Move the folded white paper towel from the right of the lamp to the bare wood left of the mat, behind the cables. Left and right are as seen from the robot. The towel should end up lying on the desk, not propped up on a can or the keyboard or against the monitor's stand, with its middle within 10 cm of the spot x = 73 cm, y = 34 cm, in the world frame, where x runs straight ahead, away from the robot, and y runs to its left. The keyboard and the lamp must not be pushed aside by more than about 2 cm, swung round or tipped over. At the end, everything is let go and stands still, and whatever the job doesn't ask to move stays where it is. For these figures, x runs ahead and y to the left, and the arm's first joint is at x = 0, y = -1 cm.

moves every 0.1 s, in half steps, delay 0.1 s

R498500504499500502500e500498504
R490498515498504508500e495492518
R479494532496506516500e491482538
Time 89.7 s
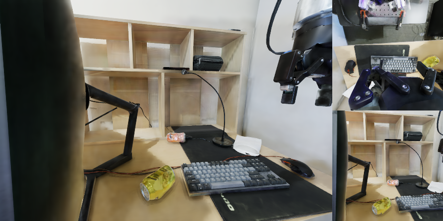C509 R579513307495600497401494489088e609423194

R466488559494512528500e485470567
R457482593494518537500e479460600
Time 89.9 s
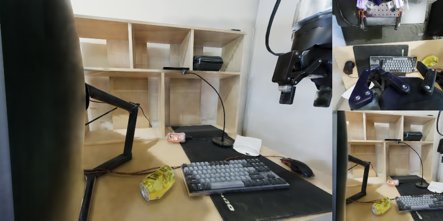C509 R577513308491600496401491491088e609422195

R459482628492522545500e472454633
R468486662491528552500e470452663
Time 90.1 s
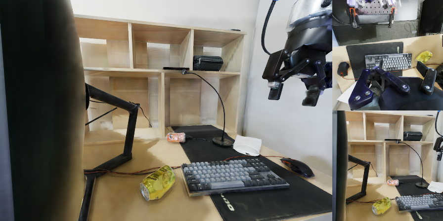C509 R574512313482598496402482496088e608420200

R482494695493534555500e471458691
R503504724495542556500e475470713
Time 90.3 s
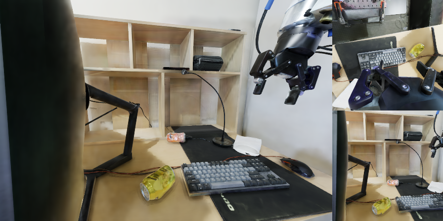C509 R571510322469595496405469504088e606417209

R530520750500548555500e481488730
R563540769504554552500e489510741
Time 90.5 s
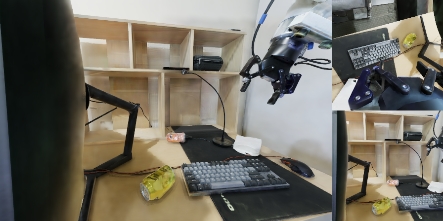C509 R571510337455589500412456515088e605415222

R555536704504538536500e495516683
R581554709506540531500e502534687
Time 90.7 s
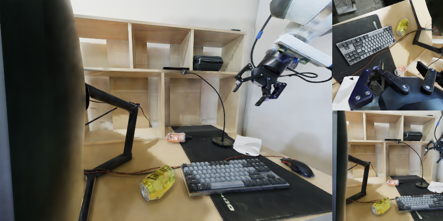C509 R575512354444583507421445526088e604415236

R609568721510548528500e511554687
R587548676511538522500e511546642
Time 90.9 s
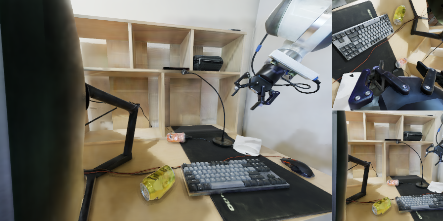C509 R581517367440578514429439534088e604417249

R626574685512544520500e519566655
R657598690516552517500e526586664
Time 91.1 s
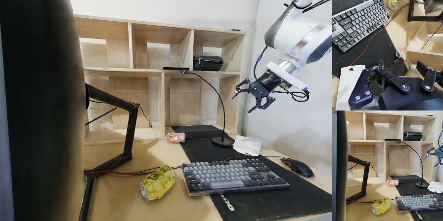C509 R589522380437574523437434541088e605420260

R628576652514540512500e521572627
R658604650513544509500e529592633
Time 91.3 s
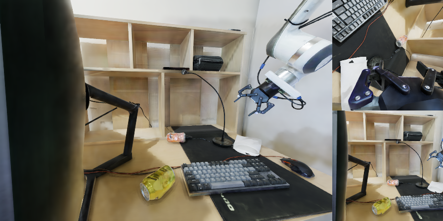C509 R599528391437571533446430546088e606424269

R680622646515548506500e535610634
R641592618514538503500e529590604
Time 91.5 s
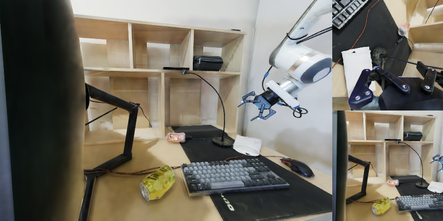C509 R610535400440568542453428551088e608430278

R663612607513538500500e535606605
R675624598513542498500e539618598
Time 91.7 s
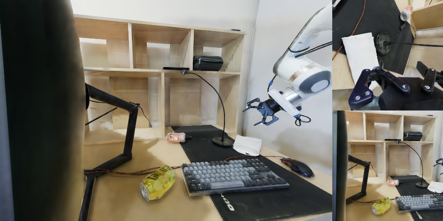C509 R622544407444566550460426554088e611437285

R694634592514546494500e542630595
R694642574514544491500e544638587
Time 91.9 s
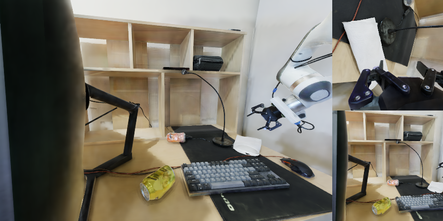C509 R634552412450565557466425556088e613444292

R676636557512538490500e543634573
R648616545510530490500e538620556
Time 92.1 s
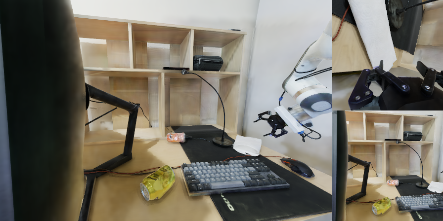C509 R648563415458565564471424558088e616452297

R614588538509524491500e530598541
R579554535508516493500e520570526
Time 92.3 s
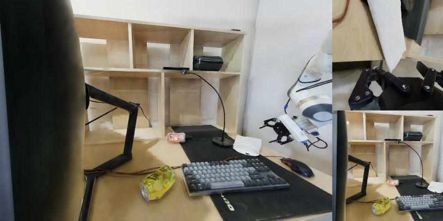C509 R658573416464564567475424560088e619460301

R548524530508510493500e510544515
R529502527506506494500
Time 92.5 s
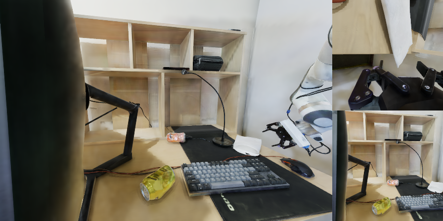C509 R663578417467564569476423560088e620465303

R517492523506504494500
R515488519505502496500
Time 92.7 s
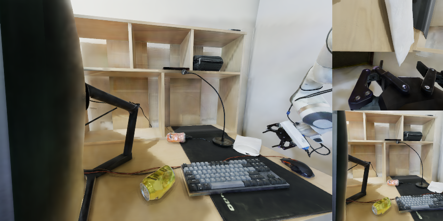C509 R664579418468564570476423560088e621466304

R514492516505502496500
R513494514
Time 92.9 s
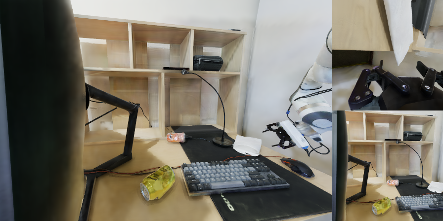C509 R664578419468564570476423559088e621467304

R510496510
R508500506
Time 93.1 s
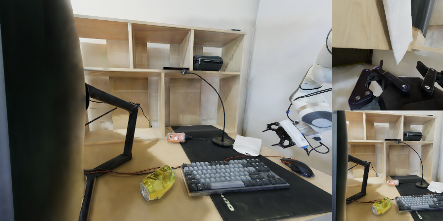C509 R665578420469564571476423559088e621467304

R504502505
hold
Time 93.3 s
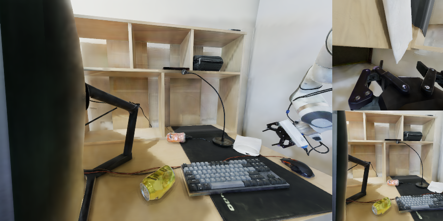C509 R666578420470563571475423558088e621467304

hold
hold
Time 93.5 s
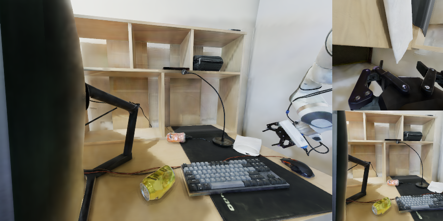C509 R666578420470563571475423558088e621468304

hold
hold
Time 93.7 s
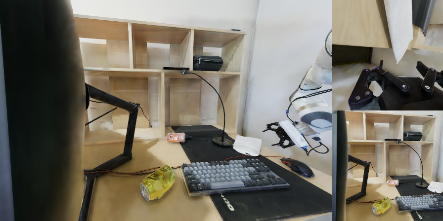C509 R666578421470563571475423558088e621468304

R495514522
R489530546499502502500
R483544566499502502492
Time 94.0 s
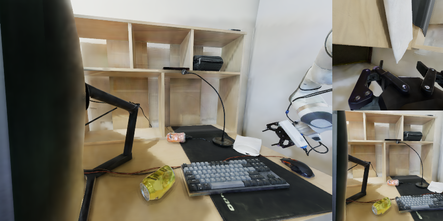C509 R666578422470563571475422558088e621469305

R477554576498502504492
R473552576498502504490
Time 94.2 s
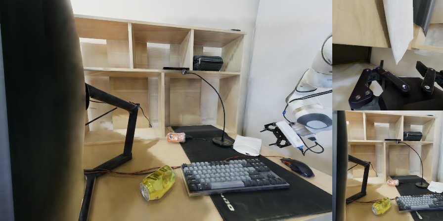C509 R665581425470563572474422558083e621473306

R474546574
R480534564498504504494
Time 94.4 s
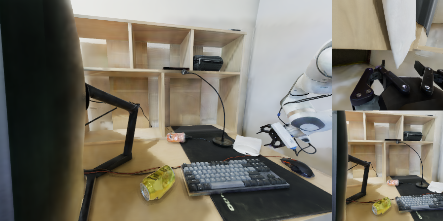C509 R663584430469563571475422558078e621479307

R482526554
R489516537499502502490
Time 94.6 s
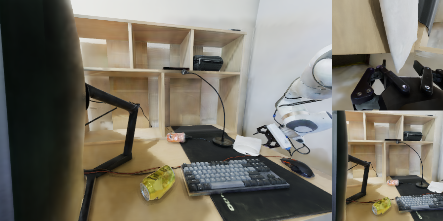C509 R661587434470563572475422558074e621484309

R495508522499502502492
R498504512497502501494
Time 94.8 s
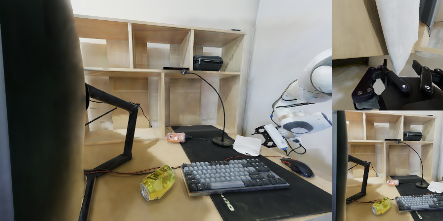C509 R660588437470562572475422557068e621487309

R501500507
R500500504
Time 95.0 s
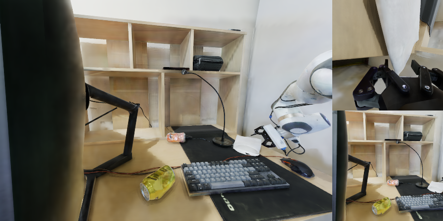C509 R660588438470562572475422557065e621488309

hold
hold
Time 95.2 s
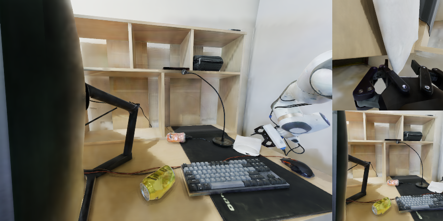C509 R660588438470562572476422557065e621488309

hold
hold
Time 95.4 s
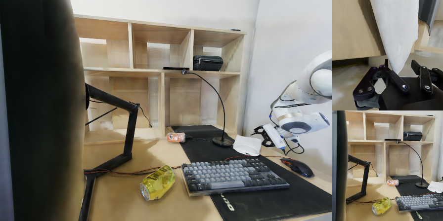C509 R660588438470563572476422558065e621488309

hold
R500498500499500502484
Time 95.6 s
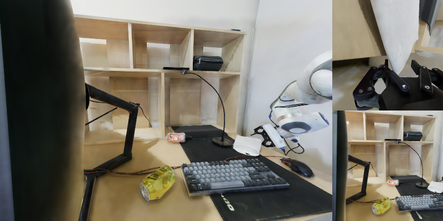C509 R660588438470563572476422558065e621489309

R500496500500500500484
R500490500502500501470
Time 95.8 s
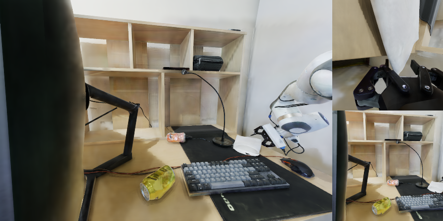C509 R660588438470563571476423559058e621489309

R500486500502500501480
R501478498502500501466
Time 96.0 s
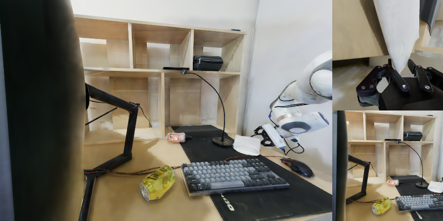C509 R660588438470563571476423559046e621489309

R501472498502500501473
R499466497500500500466
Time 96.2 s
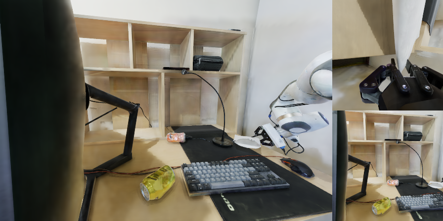C509 R660588439470563572476422559028e621489309

R498466495499500502476
R498462487497498501479
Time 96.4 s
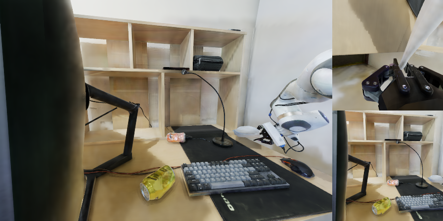C509 R661585440470563572477422558020e621488309

R499458481497498501481
R498446474497498501482
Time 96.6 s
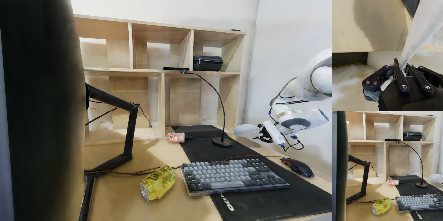C509 R661583440470562572477422558017e621487309

R496436464497498501483
R491424452496498500485
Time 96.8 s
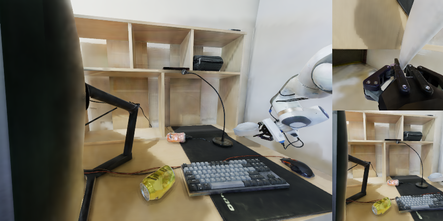C509 R662579441471562573477421557014e621484309

R484412449496498503486
R474400438496496503488
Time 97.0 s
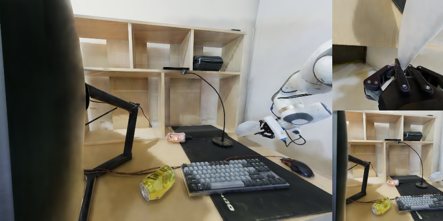C509 R663574440471562573476422557012e620480308

R466396428496496503488
R465422434495496504488
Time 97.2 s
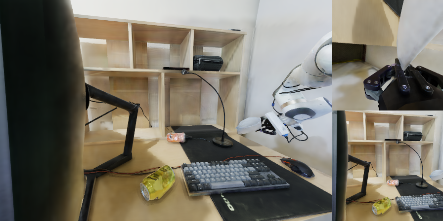C509 R663568439472562573476422557011e619474307

R468450442495496504490
R472476451495496504490
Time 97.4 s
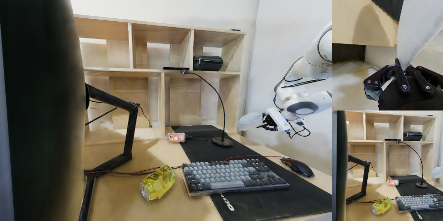C509 R662562437472562573476422558011e617468305

R477494458495496504490
R481498463498496504490
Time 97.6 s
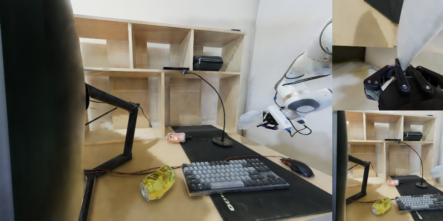C509 R661560435472563573476422558011e617465304

R483496468
R487492473
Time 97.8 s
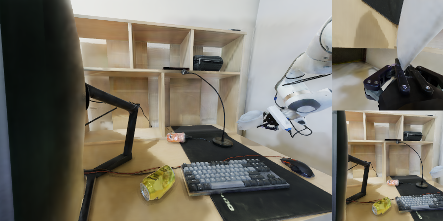C509 R660561434471563572476423559011e616464304

R492496477
R497502485
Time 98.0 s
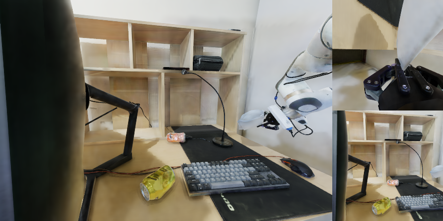C509 R659559432470563572476423558011e616463303

R498506490
R501508498
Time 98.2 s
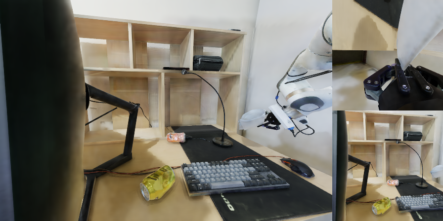C509 R658559431470563571476423559011e615461303

R503504504
R502502508
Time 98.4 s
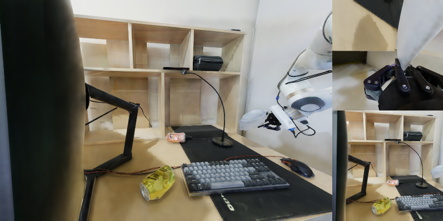C509 R658560430470563571476423559011e615461302

R502500508
R502500508
